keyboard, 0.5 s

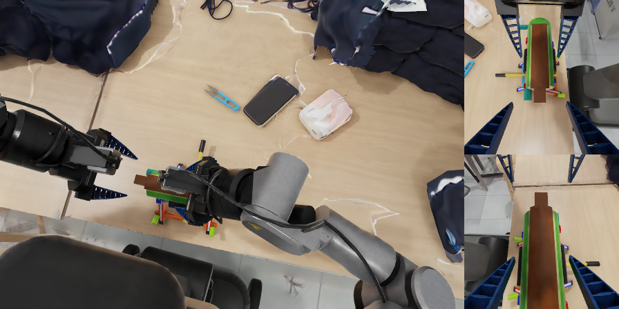R -105 720 84, -62 77 12, 19 0 98, 77. L -220 679 110, 62 77 -16, -20 -5 -98, 76. Camera 911, 0 98 22, 100 0 0

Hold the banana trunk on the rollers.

R> f5 x41
